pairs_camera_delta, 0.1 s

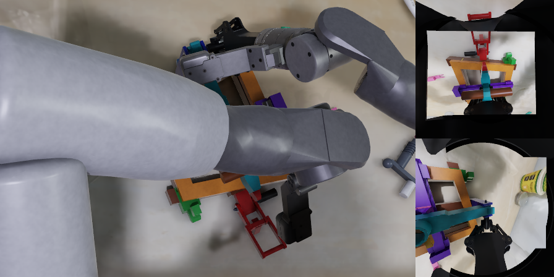R 17 -157 821, -50 -19 84, -25 -90 -35, 15. L 52 22 780, -25 7 96, -90 34 -26, 22. Camera 848, 18 -23 -96

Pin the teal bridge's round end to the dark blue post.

R: position x=+0 y=+0 z=+0 grip=-13 | L: position x=+0 y=+0 z=+0 grip=-12
